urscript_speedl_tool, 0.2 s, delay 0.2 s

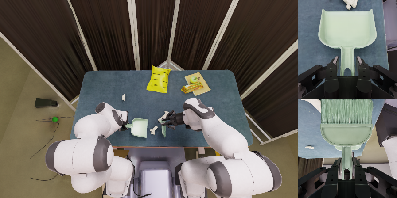R 92 1054 389, -82 57 5, -7 -2 -100, 20. L -173 1158 400, 34 94 0, -6 2 -100, 35. Camera 1247, -1 88 47, 100 1 0

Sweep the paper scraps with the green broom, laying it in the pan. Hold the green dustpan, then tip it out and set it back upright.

speedl(in_tool([-0.003, 0.002, 0.002, 0.00, 0.00, 0.00]), a=5) # right
rq_move(255) # right
speedl(in_tool([0.000, -0.001, -0.002, 0.00, 0.00, 0.00]), a=5) # left
rq_move(255) # left
